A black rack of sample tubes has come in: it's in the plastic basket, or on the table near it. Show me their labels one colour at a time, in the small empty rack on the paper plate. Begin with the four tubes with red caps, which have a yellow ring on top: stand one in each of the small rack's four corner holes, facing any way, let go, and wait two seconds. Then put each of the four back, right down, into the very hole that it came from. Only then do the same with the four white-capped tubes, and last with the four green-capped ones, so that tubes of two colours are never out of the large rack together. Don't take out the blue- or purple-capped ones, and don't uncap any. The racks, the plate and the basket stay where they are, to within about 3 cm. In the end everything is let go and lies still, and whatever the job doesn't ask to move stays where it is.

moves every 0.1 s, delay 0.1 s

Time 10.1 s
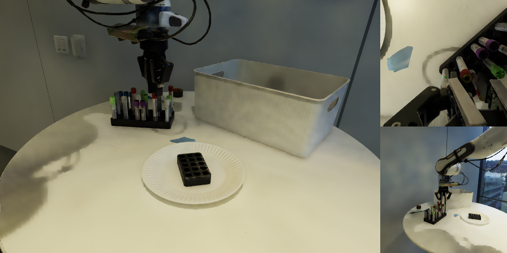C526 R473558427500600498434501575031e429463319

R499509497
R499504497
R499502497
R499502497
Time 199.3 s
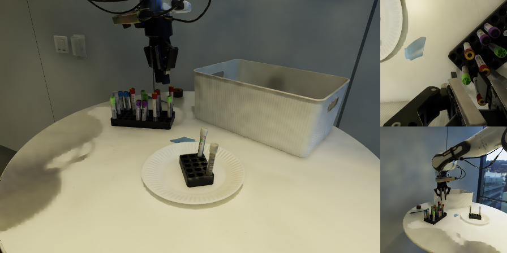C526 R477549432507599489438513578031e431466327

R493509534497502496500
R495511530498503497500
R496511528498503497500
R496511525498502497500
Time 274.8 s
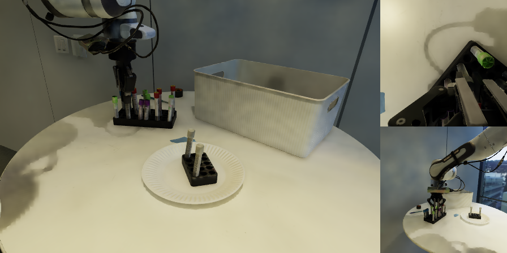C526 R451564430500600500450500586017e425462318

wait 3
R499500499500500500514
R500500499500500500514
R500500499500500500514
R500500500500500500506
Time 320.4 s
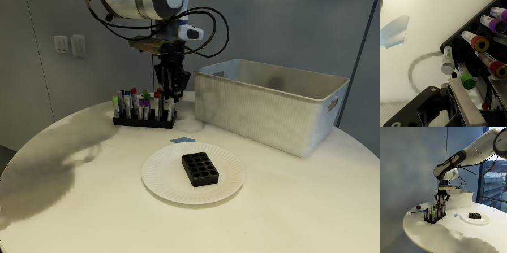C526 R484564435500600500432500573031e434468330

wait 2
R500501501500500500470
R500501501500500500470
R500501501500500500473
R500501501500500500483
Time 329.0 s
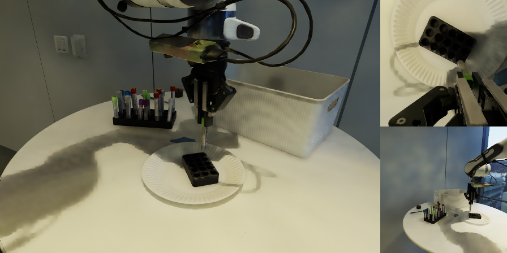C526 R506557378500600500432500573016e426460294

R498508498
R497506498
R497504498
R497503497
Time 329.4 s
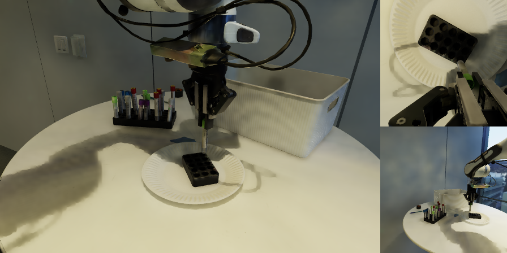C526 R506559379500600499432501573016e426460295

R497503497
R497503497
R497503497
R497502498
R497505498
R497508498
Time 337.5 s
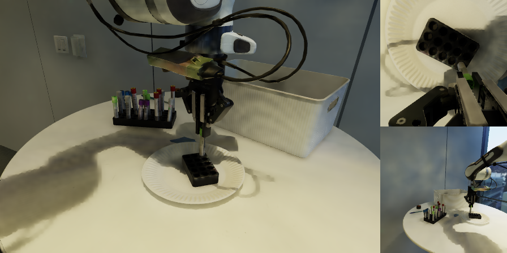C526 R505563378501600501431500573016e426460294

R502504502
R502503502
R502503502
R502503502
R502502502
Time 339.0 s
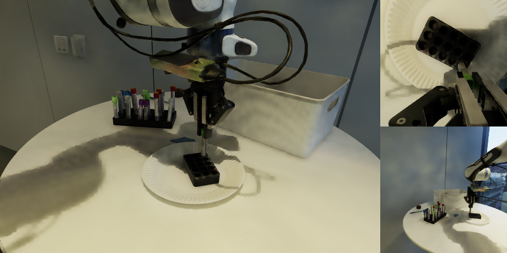C526 R506564378501600500431500573016e427460296

R498500499499500501515
R498500499499500501515
R499499499499500500507
R499497500
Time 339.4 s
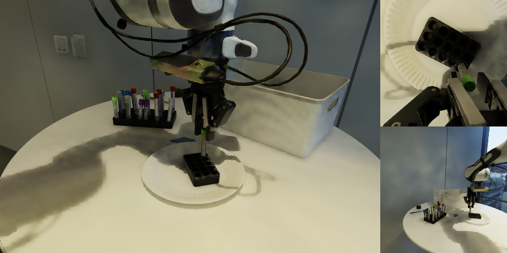C526 R506565378500600500431500573031e427460296

R499496500
R498497499
R498498499
R498499499
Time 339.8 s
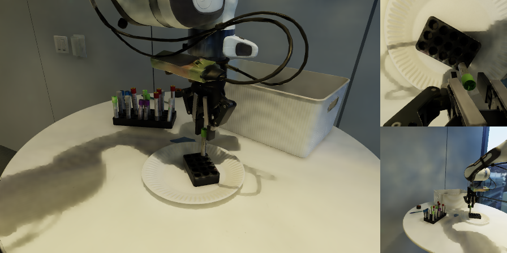C526 R506564378500600499431500573031e427460297

R498499499
R498499499
R498492498
R497486497499501501500
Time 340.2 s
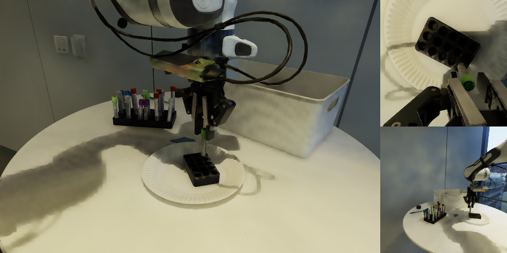C526 R506564378500600499431501573031e427460296

R498479497
R499474498
R494472507
R488472515
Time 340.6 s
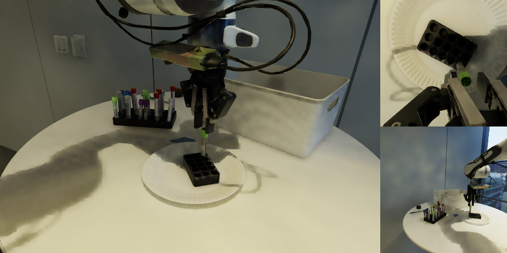C526 R505558378499600498431500572031e426460295

R480478527
R475483535501501500500
R472489539
R472493541
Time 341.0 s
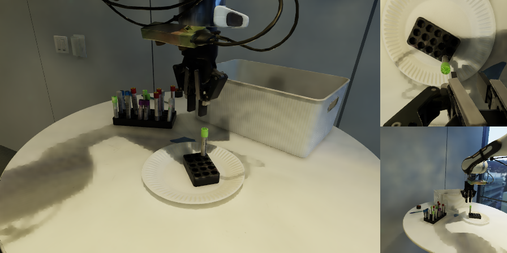C526 R500552385500600499430501572031e425460295

R473496542500501501500
R474499544
R482501535
R483503536
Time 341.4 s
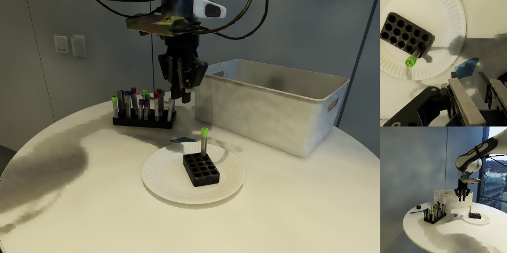C526 R490549397500600499429500570031e425460299

R482504537500502500500
R479504542
R482504535
R481504538
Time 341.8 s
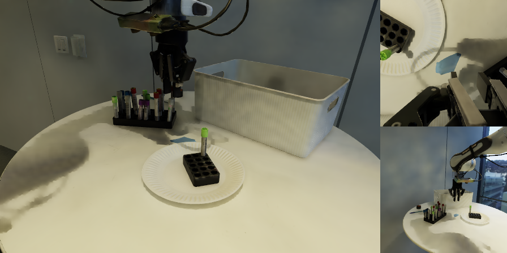C526 R484549407500600499429501570031e426460304

R481504540
R478504544500501501500
R483505536
R481506537
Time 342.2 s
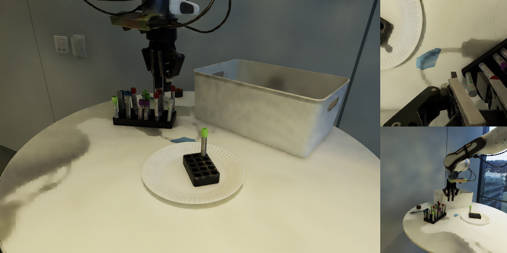C526 R478549417501600500428501569031e427461310

R480507538
R477506542
R481506535
R483509533
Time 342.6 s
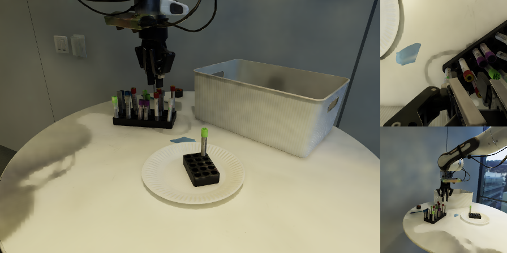C526 R472550426501600500428501569031e428462316

R486511529
R487512526
R488511524
R490510520
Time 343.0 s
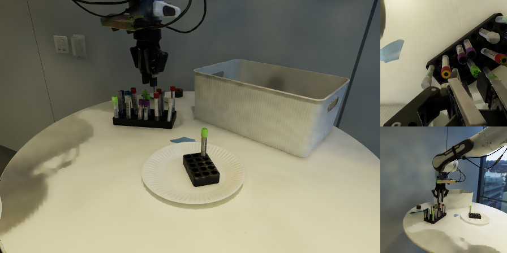C526 R468552433500600499428501569031e428463321

R494511516
R497512511
R498513509
R498514508
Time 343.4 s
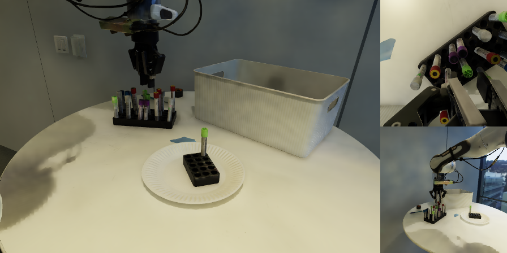C526 R466554435500600498428501569031e429464324

R498515509
R498515509
R498512509
R498510509
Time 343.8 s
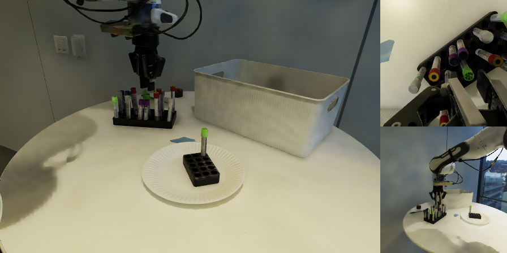C526 R466556435500600497428502569031e429465325

R498508508503502500500
R499507508503502500500
R498506507503502500500
R498507506
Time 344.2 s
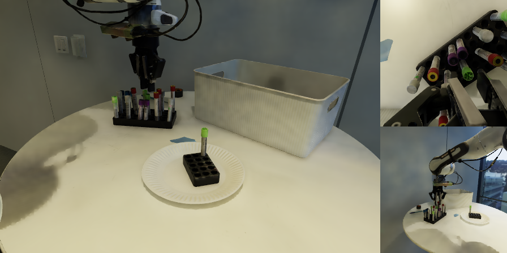C526 R466556436500600498428501569031e429465325

R498507504
R499506502
R500503500
hold
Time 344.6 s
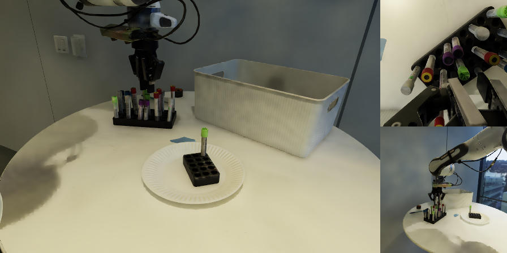C526 R465558437500600500429500570031e429465326

R502499499
R501498499
hold
hold
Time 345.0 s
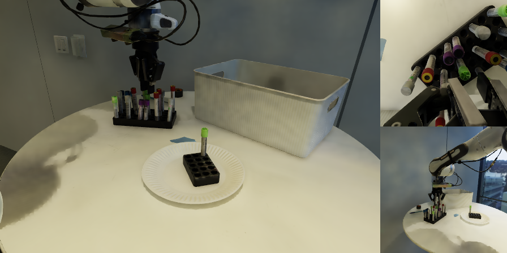C526 R466558437500600500429500571031e429465326

hold
hold
hold
hold
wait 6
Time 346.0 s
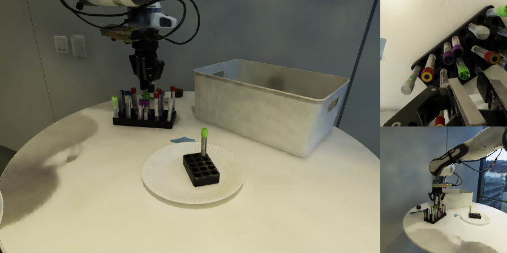C526 R466558437500600500429500570031e429465325

hold
R500504499
R501506499
R501509499
R501512500
R501512501
R501513502
R501513503
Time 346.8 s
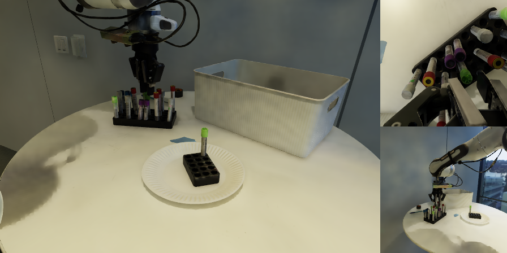C526 R466560436500600499429500571031e429465325

R501513504
R502513504
R502514505
R502513505
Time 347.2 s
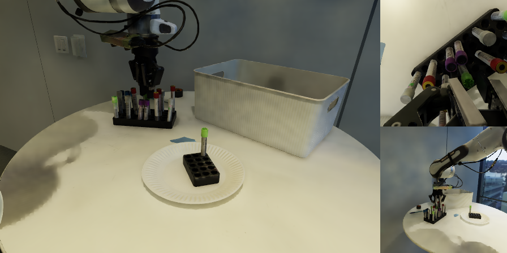C526 R465562436500600499429500571031e429465326

R502511505
R502509505
R502509505
R502509504
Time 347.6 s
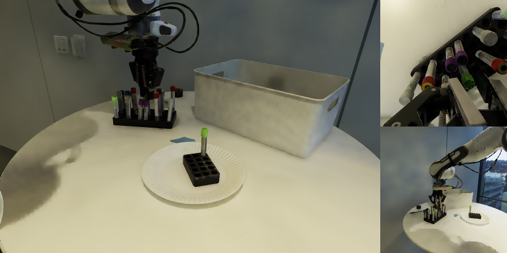C526 R466563436500600500429500571031e429465326

R501508504
R501505503
R501501503
R501497502
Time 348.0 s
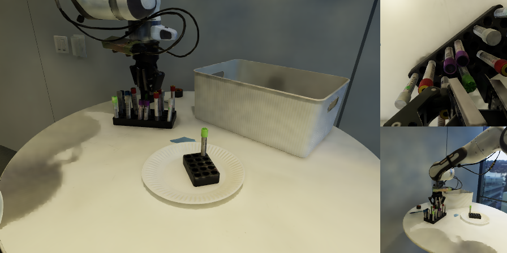C526 R466566437500600499429500571031e430466327

R501496501
R500495501
R500496501
R500497500
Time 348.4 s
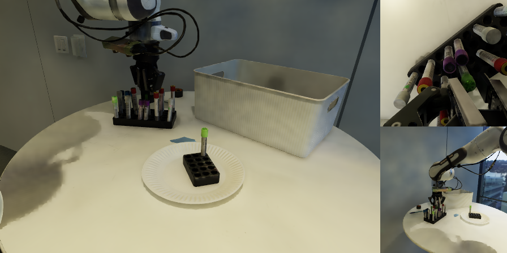C526 R466566437500600500429500571031e430466327

R500498499
R500499498
R500499498
R500499498
R500499498
R500499498
R500499498
R500499498
R500499498
R500499498
hold
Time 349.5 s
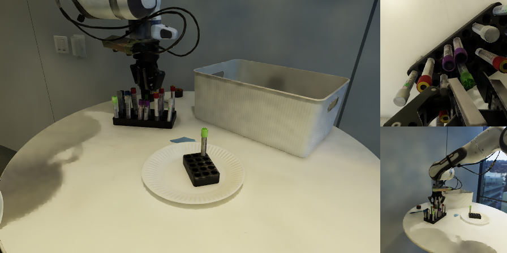C526 R466565437500600500429500570031e430466327

hold
hold
R500500500499500500470
R499501500500500500470
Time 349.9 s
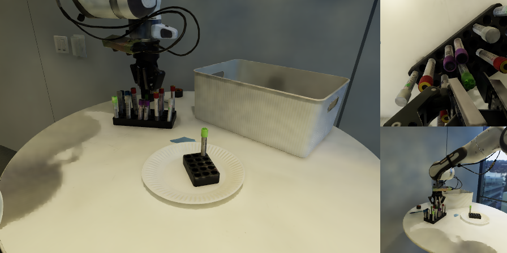C526 R466565437500600500429500570029e430466327

R500501500500500500473
R500501501500500500484
R500501501500500500485
R500501501500500500485
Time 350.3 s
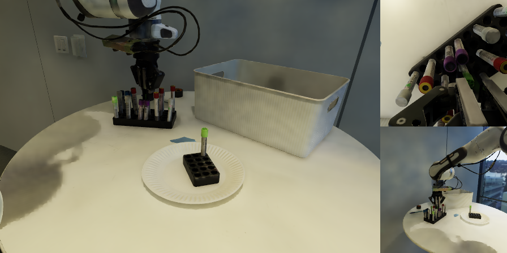C526 R466565437500600500429500570016e430466327

R500501501500500500485
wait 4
R498497499
R497493497498500500490
R497488497
R497484498
R498480498
R497477498
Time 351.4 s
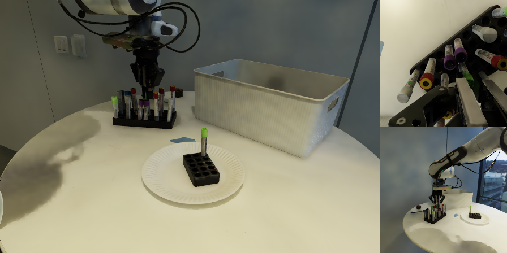C526 R466562437499600498429501570016e430466327

R497468498
R497461498
R499446495
R501435493
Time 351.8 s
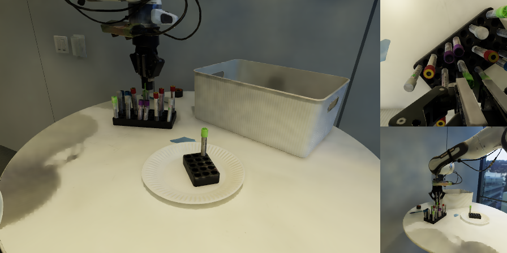C526 R466552436499600498429501570016e429465325

R510434479
R519438465
R526457456500501499490
R529474452
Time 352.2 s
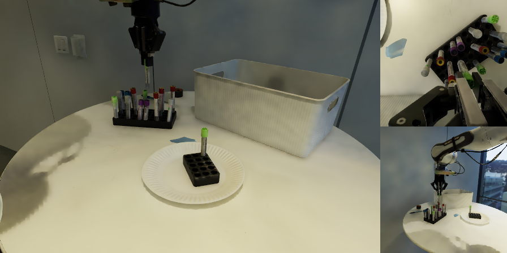C526 R469533430499600498429500570016e428463319

R528487452
R520498461
R519503460500501499490
R520506458
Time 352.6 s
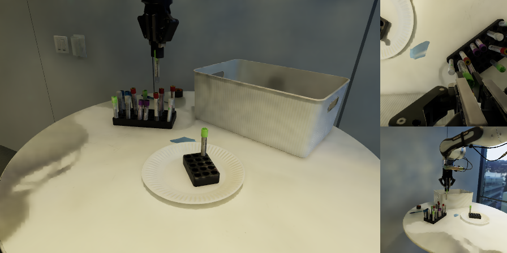C526 R476529420498600499430500571016e427461312

R524507454500502498490
R520506462501501497490
R522507461501501497490
R523509461501501496490
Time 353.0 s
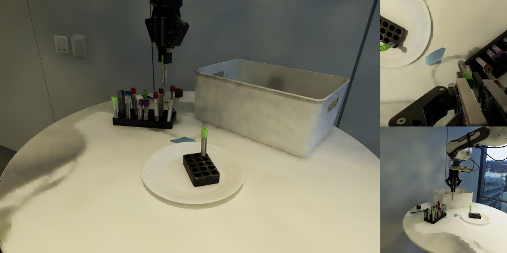C526 R483530408496600498431499572016e426460305

R526512458502501496490
R522511465502501496490
R522512464502501496490
R523512463502501496490
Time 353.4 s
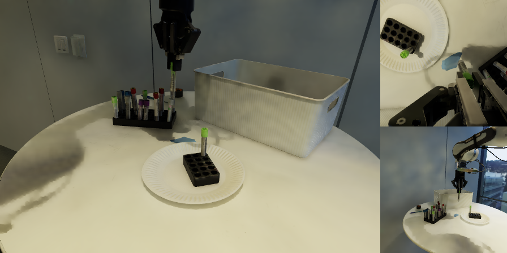C526 R488532399496600498432499573016e425460300

R526513459502501496490
R522511465502501496490
R522512464502501496490
R522513463501500496490
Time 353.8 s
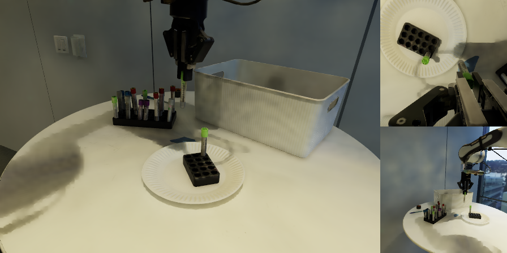C526 R495535388496600499433498574016e424460294

R524514460501500496490
R521513466501500496490
R521514466501500496490
R522517465501500496490
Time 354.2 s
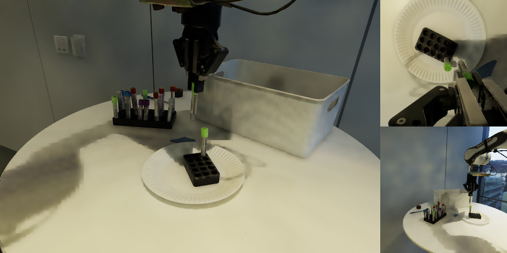C526 R501539377496600498434499575016e423460290

R524519461501501496490
R520517467501501496490
R518520471501500496490
R514522477501500495490
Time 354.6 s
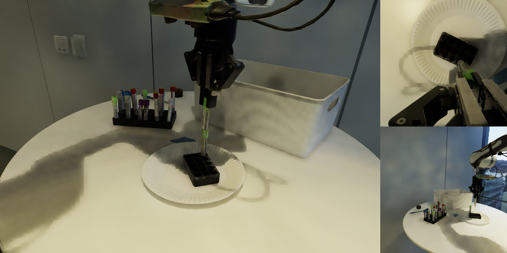C526 R507543368496600499435498576016e422460288

R513523480501499495490
R511522482501499496490
R510518484501499496490
R508516488501500496490
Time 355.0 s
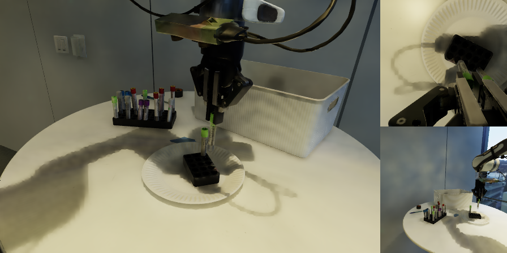C526 R509549364497600499435499576016e422461287

R506514492501500496490
R504513495501499496490
R504512496501499496490
R505512496500499496490
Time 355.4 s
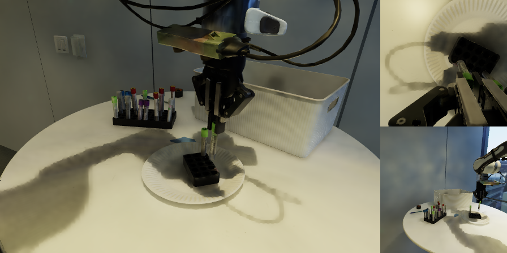C526 R510553362497600499435498576016e422461287

R505512496500499496490
R505510497500499496490
R506508497500499496490
R506506497500500496490
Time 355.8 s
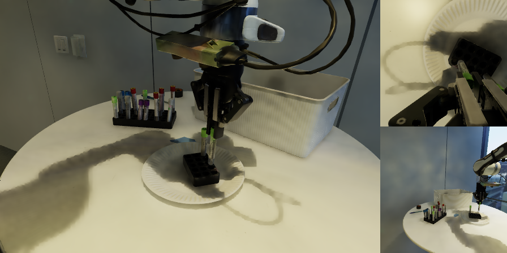C526 R509555362497600499435498576016e422461286

R507504497500500496490
R507503497500500496490
R507503497500500496490
R505503497
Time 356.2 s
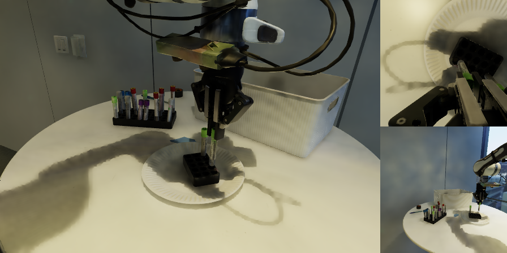C526 R510556362499600499434500575016e422461286

R502502498
hold
hold
R498498500
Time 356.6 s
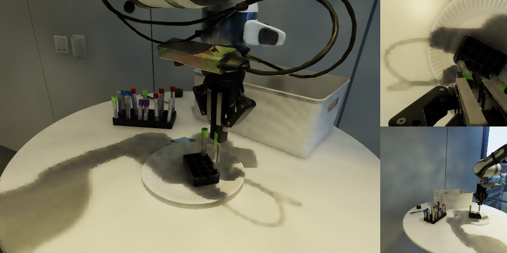C526 R511557361500600499434501575016e422461286

R498498500
R498499500
hold
hold
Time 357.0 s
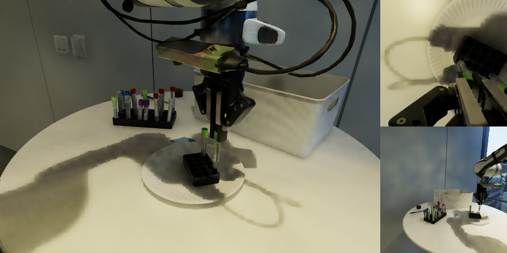C526 R511556361500600500435501576016e422461286

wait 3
R500503501
R500506500
R500507500
R501509500
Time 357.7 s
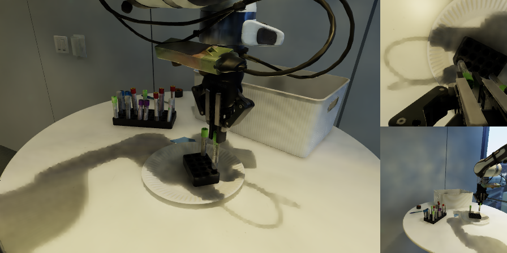C526 R511557361500600499435501576016e422461285

R502510501
R502509501
R503507500
R503505500
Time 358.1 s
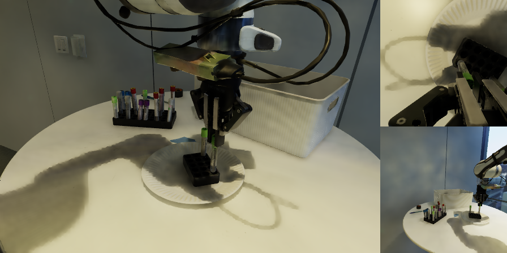C526 R510559361500600500435500576016e422461285

R504504500
R504503500
R504503500
R504503500
R503503500
R503502501
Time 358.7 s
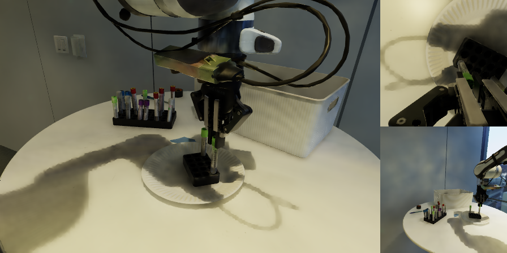C526 R510560361500600500435501576016e422461286

R502503501
R501505501
R501505501
R500507500
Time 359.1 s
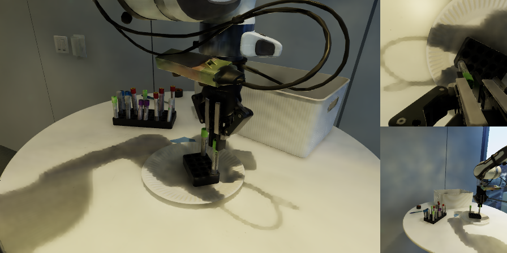C526 R511561361500600499435501576016e423461287

R500508500
R499508500
R499507500
R498505500
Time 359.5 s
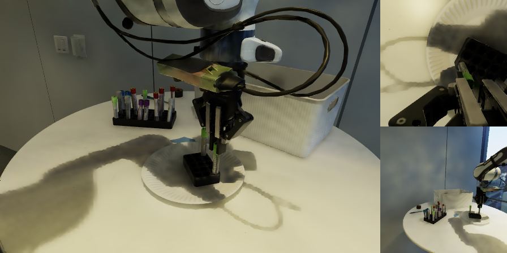C526 R511563361500600499435501576016e423460288

R498503500
R498501500
R498501500
R498501500
R498501500
R498501500
R498501500
R498501500
R498501500
R498501500
R498501500501499501515
